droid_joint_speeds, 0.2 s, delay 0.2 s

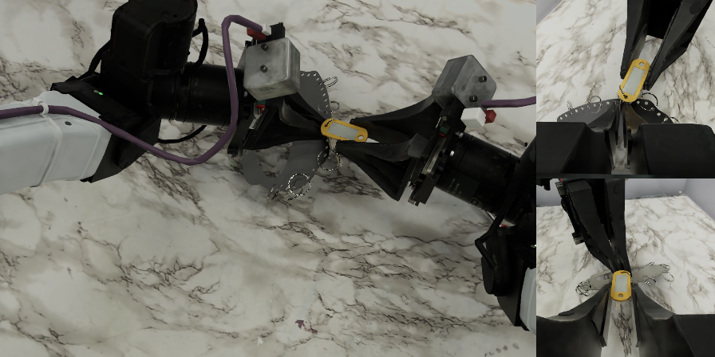R joints 21 131 79 50 -63 -2, 456 28 119, 12 99 -2, 99 -12 -1, 20. L joints -13 118 67 28 55 19, 461 71 100, 35 -91 -23, -94 -35 -1, 2. Camera 134 -4 755, 36 14 -92, 37 -93 0

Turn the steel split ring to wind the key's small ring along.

[0.22, -0.40, -0.54, 0.04, 0.91, -0.01, 1.00, 0.06, 0.07, 0.19, -0.23, 0.15, 0.01, 1.00]
